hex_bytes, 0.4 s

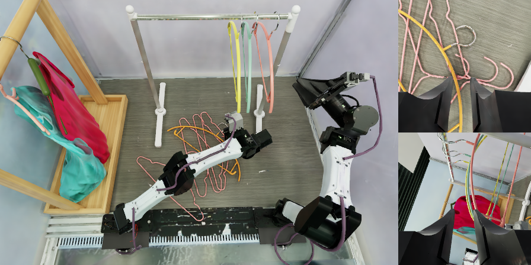R 305 510 431, -59 -22 78, 6 95 31, 31. L 144 858 416, -22 61 76, 94 -7 34, 27. Camera 947, 1 89 46, 100 -1 0

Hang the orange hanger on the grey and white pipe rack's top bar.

800800800800800800A288068038047FE8087FDB13
